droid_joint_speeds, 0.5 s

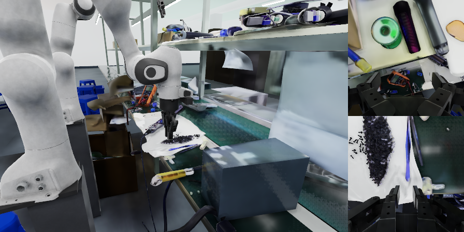R joints 5 1 -2 -155 2 155 -41, 402 -279 81, -1 2 -100, -4 -100 -1, 23. L joints 14 15 -10 -53 -2 81 -26, 628 350 616, 23 -7 -97, -26 -96 0, 85. Camera 147 -904 399, 38 86 -34, 91 -41 0

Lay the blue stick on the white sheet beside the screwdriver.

[0.00, 0.00, 0.00, 0.00, 0.00, 0.00, 0.00, 0.73, 0.00, 0.00, 0.00, 0.00, 0.00, 0.00, 0.00, 0.00]
